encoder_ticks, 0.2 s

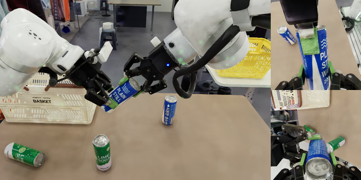R joints 35 -12 3 -126 51 134 10, 399 42 286, 0 71 -71, 1 -71 -71, 54. L joints -31 -22 5 -140 -50 128 94, 397 86 242, 0 -71 -71, -100 0 0, 53. Camera -80 20 609, 82 1 -57, 2 -100 2
2442,1917,2087,616,2633,3577,2163,54,1698,1802,2105,459,1475,3507,3122,53

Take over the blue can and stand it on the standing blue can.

2442,1917,2087,616,2633,3577,2163,14,1698,1802,2105,459,1475,3507,3122,21
